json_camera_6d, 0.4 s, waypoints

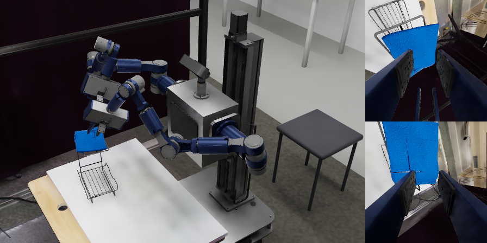R -396 -27 1874, -39 89 23, -86 -26 -43, 31. L -365 41 1778, -52 50 69, -85 -28 -44, 31. Base. Head 0 48. Camera 1402, 0 -83 -56
{"right": {"position": [-0.396, -0.027, 1.874], "rotation": [0.321, 0.369, -0.872, -0.863, -0.265, -0.430], "gripper": 0.031}, "left": {"position": [-0.365, 0.041, 1.778], "rotation": [0.030, 0.821, -0.570, -0.854, -0.275, -0.441], "gripper": 0.031}, "base": [0.000, 0.000, 0.000], "head": [0.000, 0.838]}

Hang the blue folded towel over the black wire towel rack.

{"done": true}
